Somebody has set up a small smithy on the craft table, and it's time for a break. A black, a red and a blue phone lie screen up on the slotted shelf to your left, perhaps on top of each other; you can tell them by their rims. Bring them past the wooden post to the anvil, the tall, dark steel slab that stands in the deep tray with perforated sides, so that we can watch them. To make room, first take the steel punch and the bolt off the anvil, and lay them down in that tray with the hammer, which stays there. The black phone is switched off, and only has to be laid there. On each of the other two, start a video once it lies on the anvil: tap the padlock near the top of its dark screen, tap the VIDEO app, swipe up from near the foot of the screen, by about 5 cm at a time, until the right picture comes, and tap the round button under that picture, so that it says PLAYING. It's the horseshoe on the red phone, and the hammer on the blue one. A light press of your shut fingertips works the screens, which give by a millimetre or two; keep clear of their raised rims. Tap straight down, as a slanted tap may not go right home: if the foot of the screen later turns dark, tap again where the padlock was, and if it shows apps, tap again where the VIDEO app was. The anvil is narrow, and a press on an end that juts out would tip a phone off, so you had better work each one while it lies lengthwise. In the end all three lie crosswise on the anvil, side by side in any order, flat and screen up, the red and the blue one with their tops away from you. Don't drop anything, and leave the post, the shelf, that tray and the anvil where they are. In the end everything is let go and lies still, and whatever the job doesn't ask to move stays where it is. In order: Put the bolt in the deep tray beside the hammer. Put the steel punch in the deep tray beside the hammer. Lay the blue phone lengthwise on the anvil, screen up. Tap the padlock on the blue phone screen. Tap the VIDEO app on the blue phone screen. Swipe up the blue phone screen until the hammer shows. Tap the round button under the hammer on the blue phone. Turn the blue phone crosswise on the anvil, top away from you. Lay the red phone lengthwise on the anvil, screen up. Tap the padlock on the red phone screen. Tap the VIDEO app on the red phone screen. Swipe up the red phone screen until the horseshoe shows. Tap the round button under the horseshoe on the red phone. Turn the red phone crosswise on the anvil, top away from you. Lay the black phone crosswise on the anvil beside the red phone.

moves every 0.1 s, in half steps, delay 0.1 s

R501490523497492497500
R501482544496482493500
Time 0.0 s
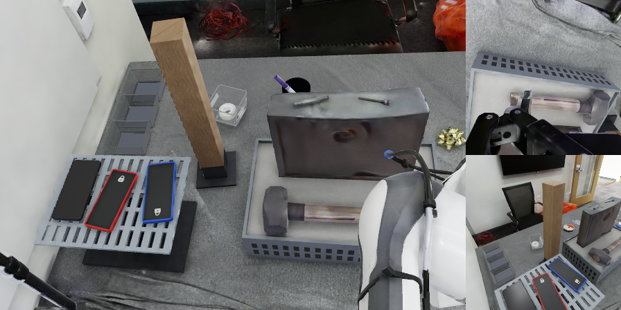C555 R538681318479597514403480488088e501606201

R504464590494466490490
R507452627494454487490
R514444661492444485485
R515444681490438485493
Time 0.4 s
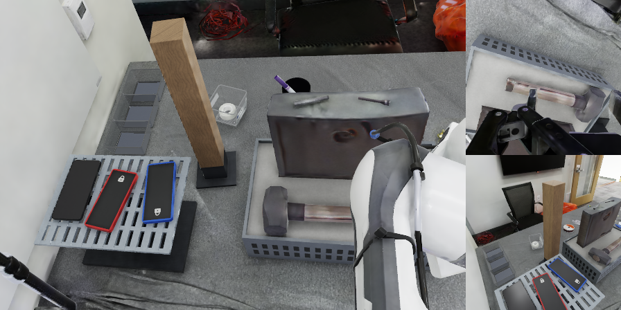C555 R537677328481598511405485473077e506601209

R517450695491434487487
R518456700489430488492
R520464698489428488486
R520468698491428487491
